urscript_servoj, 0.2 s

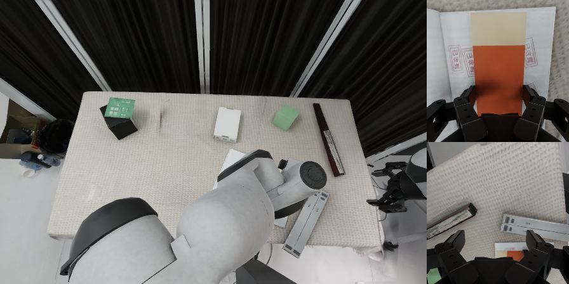R joints -8 -4 -31 -141 17 132 15, 374 -501 170, 9 24 -97, -93 36 0, 85. L joints -45 35 -9 -113 11 147 -84, 365 -239 17, 1 1 -100, -36 -93 -1, 64. Camera 234 -2 863, 36 0 -93, 4 -100 2
servoj([-0.1391, -0.0655, -0.5488, -2.4684, 0.2891, 2.3090, 0.2601]) # right
rq_move(0) # right
servoj([-0.7779, 0.6109, -0.1533, -1.9664, 0.1854, 2.5618, -1.4721]) # left
rq_move(62) # left

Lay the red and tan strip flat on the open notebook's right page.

servoj([-0.1383, -0.0483, -0.5494, -2.4629, 0.3059, 2.3170, 0.2437]) # right
servoj([-0.7662, 0.6019, -0.1653, -1.9693, 0.1695, 2.5593, -1.4628]) # left
rq_move(183) # left
